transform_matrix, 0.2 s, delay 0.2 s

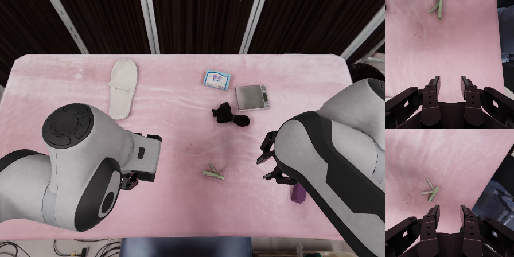R 371 -205 223, -13 29 -95, -93 -36 2, 33. L 362 119 221, 7 -10 -99, -99 10 -8, 33. Camera 217 -14 849, 38 0 -93, 4 -100 1
right matrix: 0.332 -0.934 -0.135 0.371 -0.887 -0.357 0.293 -0.205 -0.322 0.022 -0.946 0.223; gripper: 0.033
left matrix: -0.112 -0.991 0.071 0.362 -0.989 0.104 -0.102 0.119 0.094 -0.082 -0.992 0.221; gripper: 0.033

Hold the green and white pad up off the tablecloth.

right matrix: 0.528 -0.794 -0.300 0.427 -0.663 -0.607 0.439 -0.171 -0.531 -0.033 -0.847 0.144
left matrix: -0.160 -0.986 0.056 0.386 -0.967 0.145 -0.211 0.015 0.200 -0.087 -0.976 0.126
